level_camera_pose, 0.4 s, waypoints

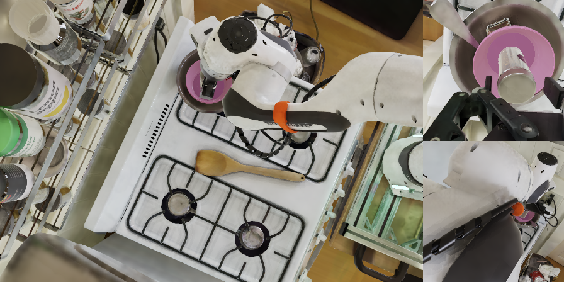R 1 1194 227, -16 99 -3, -23 -7 -97, 67. Camera 1360, 1 100 6, 100 -1 0
R500798307484599497477493403067

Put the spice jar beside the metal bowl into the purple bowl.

R501793307485599496477493403068
